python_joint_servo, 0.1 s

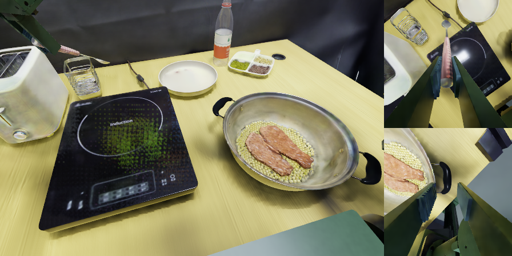R joints 91 43 -51 -121 150 92 99, 230 -395 145, -4 6 -100, -78 -63 -1, 33. L joints -27 76 -28 -85 -102 109 -45, 552 162 245, 29 -21 -93, -56 -83 1, 14. Torso joints 388. Base. Head -14 47. Camera 144 -17 389, 66 -16 -74, -25 -97 -1
right.servo_j([1.589, 0.759, -0.891, -2.105, 2.622, 1.610, 1.729])
right.gripper.move(0.033)
left.servo_j([-0.474, 1.326, -0.492, -1.480, -1.772, 1.908, -0.785])
left.gripper.move(0.014)
torso.move(0.388)
base.move(0.000, 0.000, 0.000)
head.move(-0.244, 0.822)

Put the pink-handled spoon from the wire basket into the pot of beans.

left.servo_j([-0.467, 1.377, -0.526, -1.551, -1.802, 1.864, -0.800])
left.gripper.move(0.000)
head.move(-0.243, 0.819)
